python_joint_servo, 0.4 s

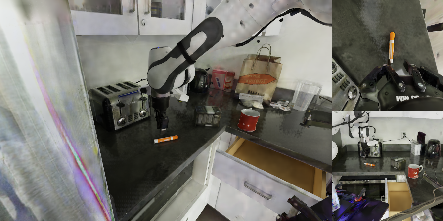R joints -11 41 27 -98 -25 133 -60, 651 144 79, -1 -1 -100, -100 7 1, 45. Camera 82 364 478, 82 -35 -45, -39 -92 1
arm.servo_j([-0.190, 0.722, 0.464, -1.711, -0.433, 2.316, -1.055])
arm.gripper.move(0.045)

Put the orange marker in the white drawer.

arm.servo_j([-0.206, 0.755, 0.478, -1.668, -0.434, 2.305, -1.077])
arm.gripper.move(0.046)
